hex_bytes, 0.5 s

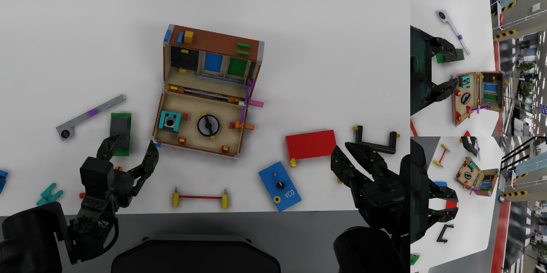R 270 646 90, -17 71 68, 97 0 25, 18. L -138 786 133, 23 56 80, 97 -4 -25, 63. Camera 843, 2 98 17, 100 -2 0

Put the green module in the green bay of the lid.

8007F8803800800800D0D7576AD7539BC67F72354E
